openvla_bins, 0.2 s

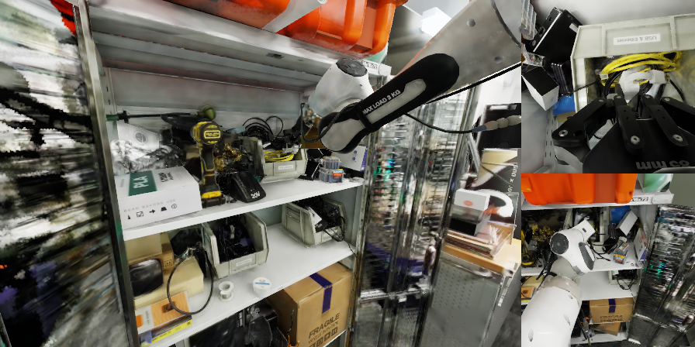R 117 -105 754, -25 38 89, -95 7 -30, 16. Camera 529, 1 -98 -22

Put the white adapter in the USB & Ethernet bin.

114 127 142 128 128 128 1
